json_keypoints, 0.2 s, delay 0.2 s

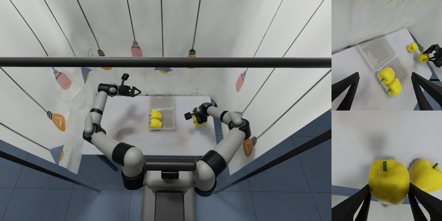R 450 -205 100, 0 -4 -100, 97 25 0, 60. L 572 238 256, 37 -71 -60, -49 -70 52, 88. Camera -157 3 1252, 51 2 -86, 3 -100 -1
{"right": {"points": [449.5, -201.2, 220.4, 411.3, -215.3, 100.6, 488.6, -195.6, 100.3]}, "left": {"points": [527.6, 322.7, 328.5, 545.8, 200.1, 284.2, 598.8, 276.1, 228.1]}}

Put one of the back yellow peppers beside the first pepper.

{"right": {"points": [450.4, -207.0, 192.8, 434.4, -215.8, 72.6, 472.2, -205.7, 73.2]}, "left": {"points": [527.7, 322.8, 328.8, 545.6, 199.7, 284.8, 599.2, 276.6, 228.0]}}
